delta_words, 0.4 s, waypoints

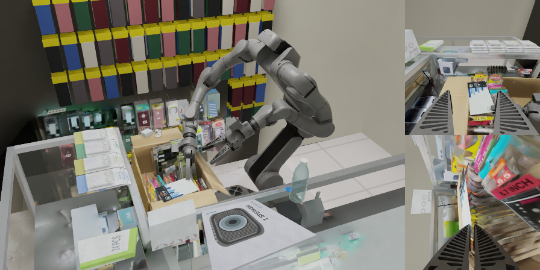R -74 1237 1421, 0 30 -95, 0 95 30, 7. L 26 1047 1365, -83 47 -30, -34 0 94, 99. Camera 1443, 0 56 83, 100 0 0

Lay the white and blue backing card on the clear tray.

R up 20 near 1 tipnear 4 close 6 L right 0 tipaway 0 open 1
